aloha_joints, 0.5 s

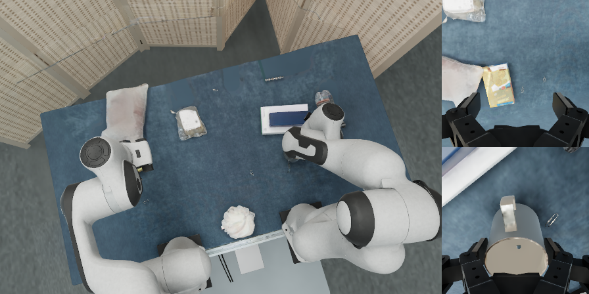R joints 15 -6 -29 -167 10 149 -21, 279 -291 67, -18 18 -97, -72 -70 0, 65. L joints 2 -39 3 -153 2 115 48, 339 282 314, 1 -2 -100, -100 -1 -1, 85. Camera 164 51 1352, 16 -4 -99, -26 -97 0
[0.038, -0.680, 0.060, -2.669, 0.027, 1.998, 0.844, 1.00, 0.269, -0.110, -0.499, -2.921, 0.171, 2.603, -0.362, 0.76]

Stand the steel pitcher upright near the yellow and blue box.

[0.086, -0.528, 0.168, -2.563, 0.081, 2.044, 0.966, 1.00, 0.250, -0.250, -0.436, -2.914, 0.057, 2.473, -0.251, 0.29]
